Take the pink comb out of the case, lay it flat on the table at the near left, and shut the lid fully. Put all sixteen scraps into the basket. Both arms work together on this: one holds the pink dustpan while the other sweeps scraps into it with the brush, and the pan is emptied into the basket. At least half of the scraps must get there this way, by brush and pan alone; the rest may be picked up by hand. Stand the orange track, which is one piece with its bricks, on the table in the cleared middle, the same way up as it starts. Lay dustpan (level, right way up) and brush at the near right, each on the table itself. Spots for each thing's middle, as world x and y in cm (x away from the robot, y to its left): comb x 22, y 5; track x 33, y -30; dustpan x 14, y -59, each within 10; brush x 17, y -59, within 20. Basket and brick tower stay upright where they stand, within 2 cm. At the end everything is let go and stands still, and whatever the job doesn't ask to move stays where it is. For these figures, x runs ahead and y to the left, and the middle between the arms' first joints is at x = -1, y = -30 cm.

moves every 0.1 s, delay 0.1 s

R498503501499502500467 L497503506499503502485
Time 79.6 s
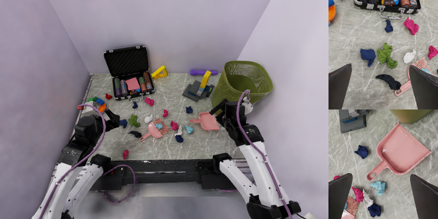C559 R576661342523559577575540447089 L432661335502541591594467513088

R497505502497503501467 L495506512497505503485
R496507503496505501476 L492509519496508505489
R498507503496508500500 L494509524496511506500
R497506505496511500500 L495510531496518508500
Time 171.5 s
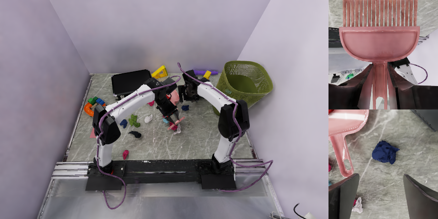C559 R539690383494590544599500513068 L518669333542590486579472554022

R500507501499503501500 L513494501497497496490
R501506500499503501500 L511494501498498496490
R501507500499503501500 L510493500498499496490
R501507500499503501500 L510494500499500496490
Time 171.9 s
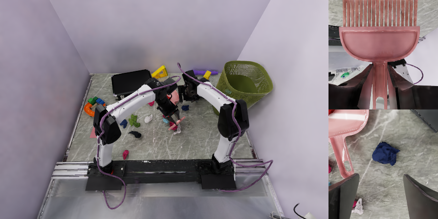C559 R538690383494590544599501513068 L519668334543589485577473557022

R501507499 L509495500499500496490
R501506498 L506497500499500497490
R501505498 L503498500
R501502499
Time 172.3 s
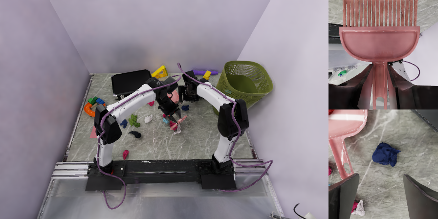C559 R539691383494590543599501510068 L521667334546588485576471558022

hold
hold
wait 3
R500505500499500499506
R501510500499500499506
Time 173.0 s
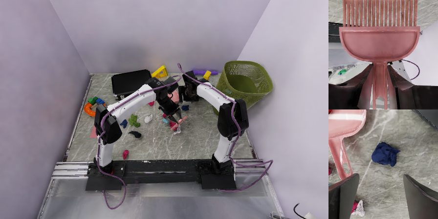C559 R539692383494590543600502510069 L522667334546587484576470558022

R502522501498500499505
R503531501498499499500
R502525502
R501522503499499499500
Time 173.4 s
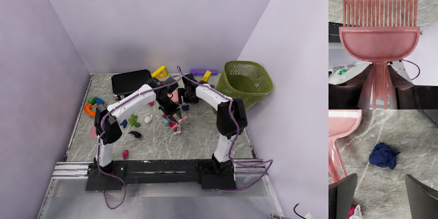C559 R540698382496591541600501509074 L522667334546587484576470558022

R499517506
R499517506
R500517503
R500514502
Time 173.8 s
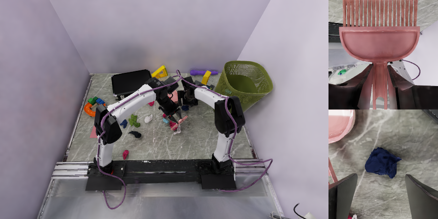C559 R540706383496592539600500509074 L522667334546587484576470558022

R500510504
R499509504
R500509503
R500510502
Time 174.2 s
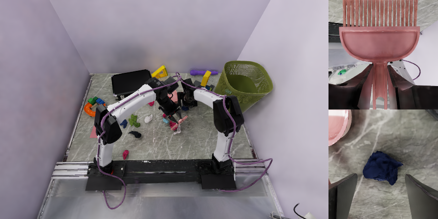C559 R540708383496591540600501509074 L522667334546587484576470558022

R500510502
R500508502
R500505502
R500503501
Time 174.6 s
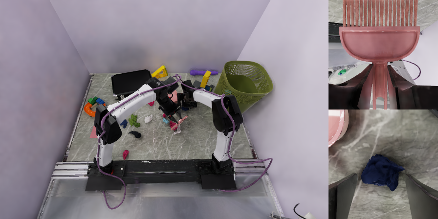C559 R540711383496591540600501509074 L522667334546587484576470558022

hold
hold
R501501500500499499460
R501501500500499499460
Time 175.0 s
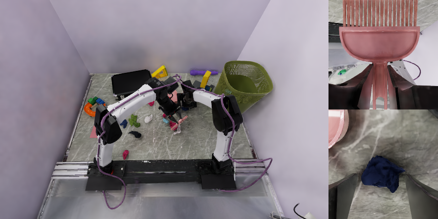C559 R540711383496591541600501509069 L522667334546587484576470558022

R501501500499499499460
R501501500499499499460
R500501500499499499460
R500500500500499500460
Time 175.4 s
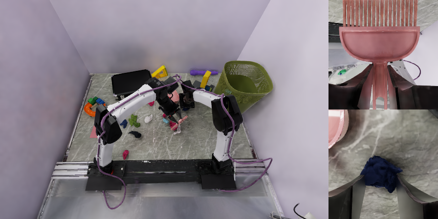C559 R540711383496591541600501509046 L522667334546587484576470558022

hold
hold
hold
hold
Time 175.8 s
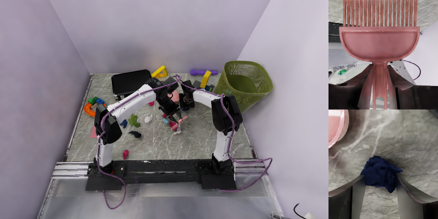C559 R540712383496591541600500510046 L522667334546587484576470558022

R502493499
R503486499
R506472497
R508457496
R507458497
R506446498503499501490
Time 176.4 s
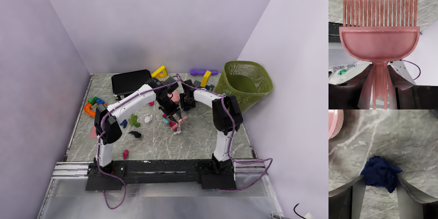C559 R542710382497593538600500510046 L522667334546587484576470558022

R505438497506498501490
R506432496506497502490
R506428494508496502490
R505428493509494503490
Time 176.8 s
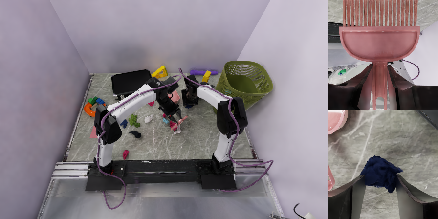C559 R544698382496592539599499511046 L522667334546587484576471558022

R505431490509493503490
R503446491507494502490
R503447491508494502490 L501501500499499500490
R503445491509494502490 L502501500498498500490
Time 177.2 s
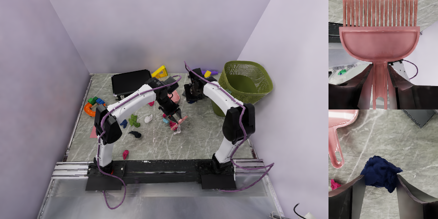C559 R545684381492589545599500516046 L522667334546587484576471558022

R503438489510493503490 L503501501497497500490
R502443492510494503490 L503501501497497500490
R502440492511494504490 L505502501496496500490
R503442490510493503490 L507502501494494500490
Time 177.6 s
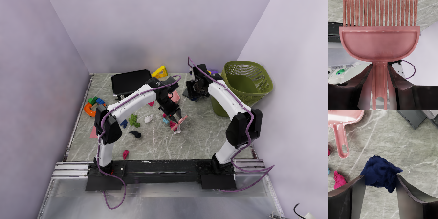C559 R546672380489586549598500522046 L522667334546587484575471560022

R504439488510492503490 L509502502492492500490
R503447490509494503490 L508501501493494499490
R503444488510493504490 L510501500491492499490
R503443487509493504490 L512500500490491498490
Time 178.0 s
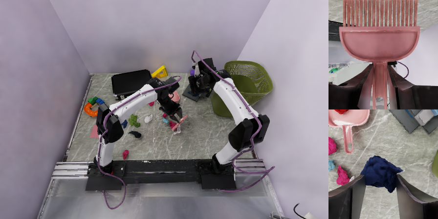C559 R547661379484583554596501527046 L523668335546588484571475566022

R503439486510492504490 L515501501488489498490
R502447487509493503490 L514500501490491498490
R503447485510493503490 L515501501489490498490
R505446483509493503490 L515501500489489497490
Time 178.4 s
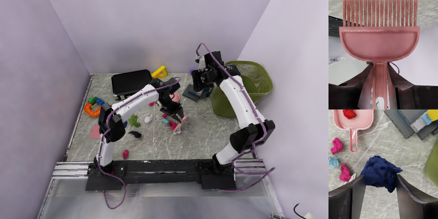C559 R548649378479579558594501533046 L525670336546587481565481574022

R508440484510493503490 L517502501487488497490
R506448485510495503490 L514502500489491497490
R511452486509496503490 L514509499488490498490
R515457486507498502490 L514513499488490498490
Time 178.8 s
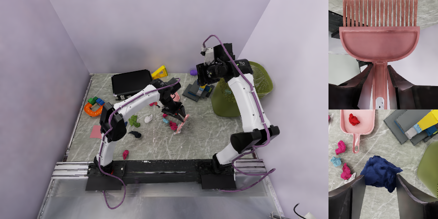C559 R550636377475574563593500537046 L529670337549585480556487581022

R521450487509499503490 L515515499486488498490
R515459490508499502490 L511515498488491499490
R519472493505501502490 L509523497490494499490
R525481496503503502490 L507530497492496499490
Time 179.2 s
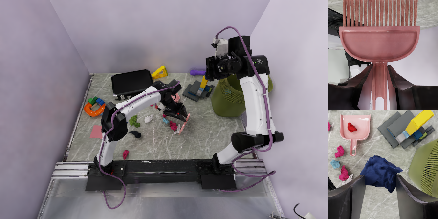C559 R557623376475567570593498536045 L532673338552583479548493588022

R534479500504506502490 L505538496493497499490
R525481500504505502490 L505530496494499499490
R524484501504506501490 L497520501496500498490
R526489502503507502490 L489511505497500497490
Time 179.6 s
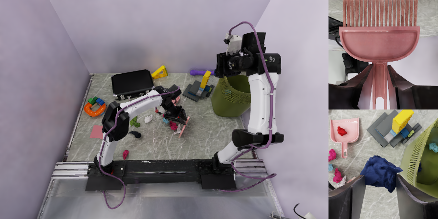C559 R568619377480566573596498528045 L532682338551583477545497589022

R536490505503510502490 L480509507497500497490
R530490504503509501490 L480506507497500498490
R528491505504509501490 L478499508498501497490
R527492506504509501490 L474499508
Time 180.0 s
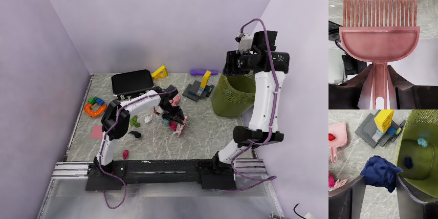C559 R579619380488566575599499517045 L529685341552582475544499590022

R536493508504512501490 L469499508
R530492508505511501490 L472499506
R530493511506511501490 L472498505
R531492512507512500490 L472498503
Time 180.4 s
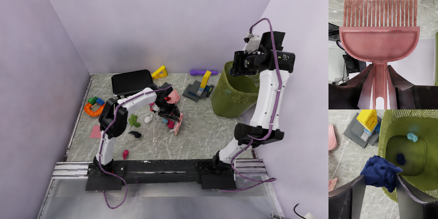C559 R589621381495567574600499507045 L524685345554581475543499590022

R539494514507515500490 L469498503
R533497512506513501490 L473498502
R529509512505510501490 L473498502
R525517511505508501490 L474497500
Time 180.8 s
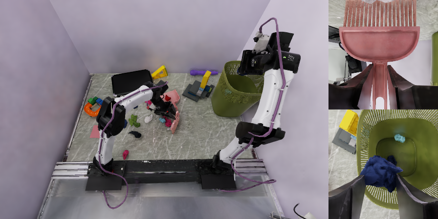C559 R600622383504565576600499496045 L518685348554581476543498590022

R528522510506508500490 L472497500
R524515507509507499490 L481484496
R519508506513504497490 L491472490
R511497506515502497490 L498468487
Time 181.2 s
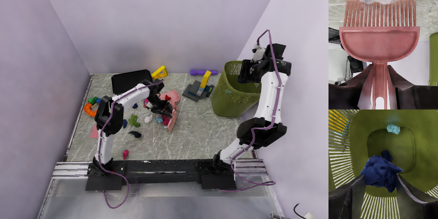C559 R608640385507572569599501489045 L513685351553581476543498590022

R506485506515500497490 L487463489501500499490
R502474507514499497490 L473463492501497499490
R498471507513499497490 L465466492500495499490
R496473503511499497490 L454476496499493500490
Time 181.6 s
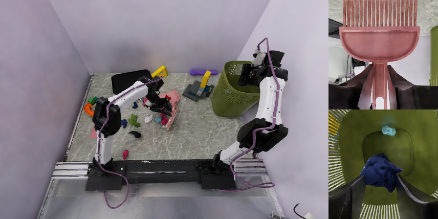C559 R611644386509569572599501487045 L511676349554581477543497590022

R496475501509499498490 L449489498498493501490
R495477500509499498490 L447498498497494501490
R495479499507499498490 L461499496498497501490
R496486500505499499528 L462498495499497500490
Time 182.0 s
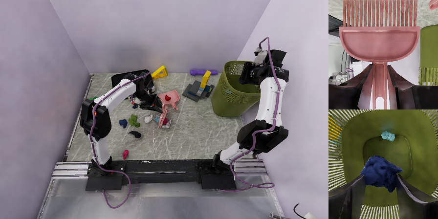C559 R611640386510565576599500487045 L497672352556581482534498594022

R498495501502499500528 L461495494500497499490
R500502503500500501527 L453495495499496499490
R500505502 L462494496500497499490
R500505502 L463495495499497499490
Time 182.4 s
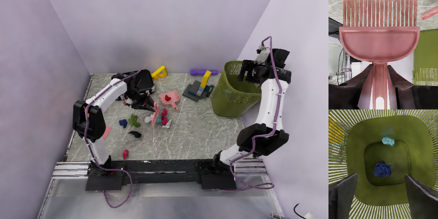C559 R610636386510561579599499488073 L486672354556581486528497596022

R500505502 L463497492499498499490
R500505501 L455498492498496499490
R501505501 L463496493498497499490
R501505501 L463496492498497499490
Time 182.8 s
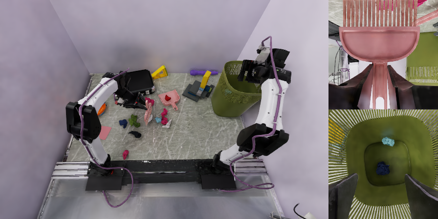C559 R610636386510561579599499488073 L474672356557581490522497598022

R501505501 L467496490498498499490
R500505501 L464496490498498499490
R501504501 L465496491498497499490
R500503500 L471496489
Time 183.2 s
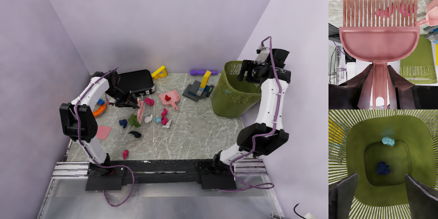C559 R611637386510561578599499488073 L464671358558581494516496599022

L479496487498500499490
L482496487
L484496489499500499490
L486496489
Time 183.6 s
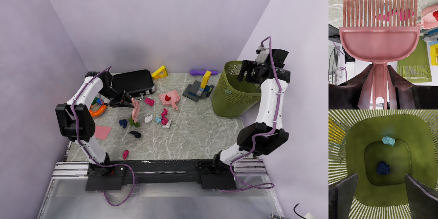C559 R611637386510562578599500487073 L457671358558581495514497599022

L488496490499500499490
L489496490
L489496490498499499490
L490496490
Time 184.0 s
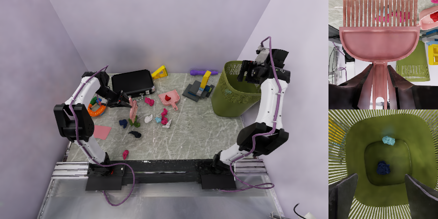C559 R611638386510562578599500487073 L454671359558581496513496599022

L493496490
L496496490
L497496490
L498496490
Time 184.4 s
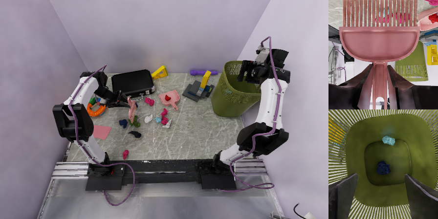C559 R611638386510562578599500487073 L452671358558581496511497599022

L498496491
L499497493
L500499495
L500501497
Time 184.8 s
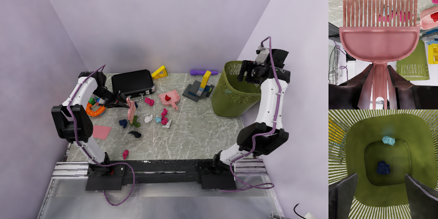C559 R611638386510562578599500487073 L451669357558581495512497599022

L501502499
hold
hold
hold
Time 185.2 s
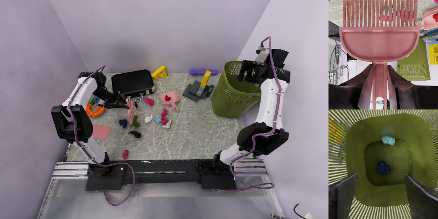C559 R611638386510562578599500487073 L451670356558581495512498599022

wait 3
R497492500500500500491
R494486499500500500491
R485472499500499500493
R475461499
R463469499501498501500
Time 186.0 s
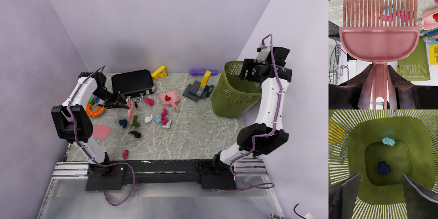C559 R609632386511560579599499487064 L451670356558581494512498599022

R456486496500497502500
R453501493498497503500
R467501491
R468497490501499501500
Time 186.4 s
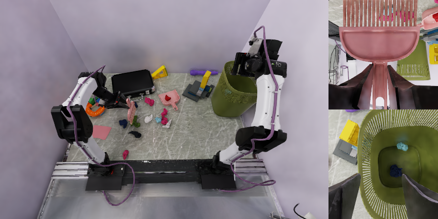C559 R595627388505559580600500493064 L451670356559581495512498599022

R466497490504499501500
R459500492505498500500
R465495497506498500500
R467492501508499500500
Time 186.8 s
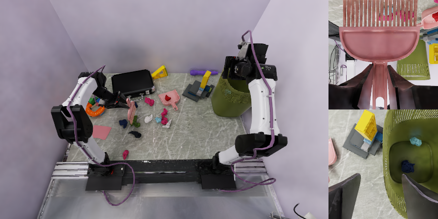C559 R583630385501560580600501498064 L452670356559581495512497599022

R469493503509499501500
R462498501509499501500
R468495501508498501500
R469495502510499501500
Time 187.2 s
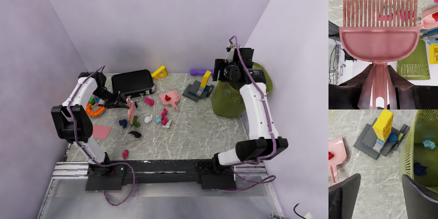C559 R571633384498558581600501502064 L452670356559581495512497599022

R470498503510499501500
R465504502510498501500
R469499503509498501500
R472501505510498502500
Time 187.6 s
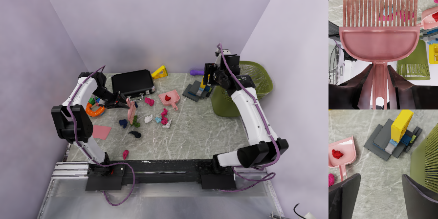C559 R560637383494555583600501507064 L452670356559581495512498599022

R474503505511499502500
R469511504511498502500
R473505503510498502500
R475505506512498502500
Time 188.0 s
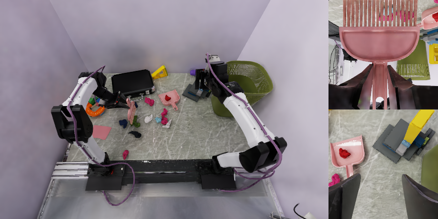C559 R551645383490552585599501512064 L452670356559581495512498599022

R478507507513498503500
R474515506513497503500
R477508505511497503500
R478508507512497503500
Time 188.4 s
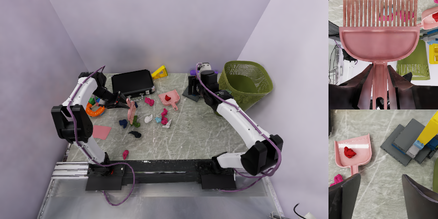C559 R543654382486548586599500516064 L452670356559581495512498599022

R480509509512497504500
R478519507512496503500
R481514506510497503500
R480514508511497503500
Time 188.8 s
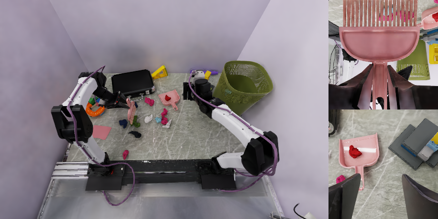C559 R538663382481543588598501520064 L452670356559581495512498599022

R479517510511496502500
R477527509510496502500
R480524508508496501500
R480521508509496501500
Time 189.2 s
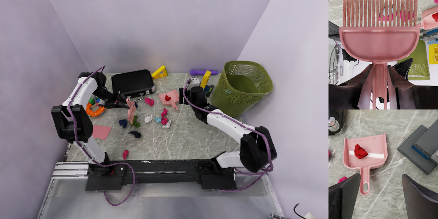C559 R532672382477538589597502524064 L452670356559581495512498599022

R479517509511496501500
R478520508511495501500
R480521507510495500500
R484515507509496500500
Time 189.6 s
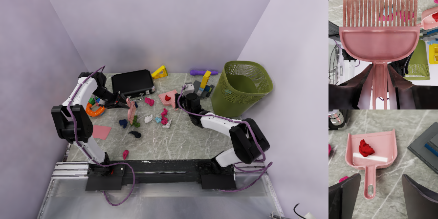C559 R527682382472534590596502529064 L452670356559581495512498599022

R486507507510497501500
R487502507509497501500
R488503505508498501500
R491503505506498500500
